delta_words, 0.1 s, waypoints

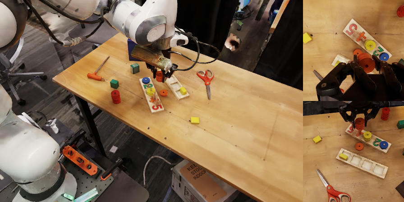R 34 575 638, 0 100 3, -83 -2 56, 36. Camera 698, 0 75 67, 100 0 0

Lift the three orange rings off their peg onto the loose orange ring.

R right 20 down 67 away 22 tipnear 2 cw 18 tipleft 1 close 36
